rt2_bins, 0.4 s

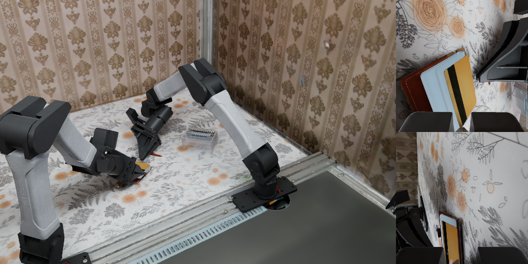R 324 -52 16, -36 82 -45, 24 -38 -89, 7. L 239 -18 23, 47 -61 -63, 25 -59 76, 0. Camera -630 252 762, 74 -39 -55, -47 -88 0

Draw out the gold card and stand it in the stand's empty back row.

0 125 131 127 128 128 128 227 128 128 128 128 128 128 255
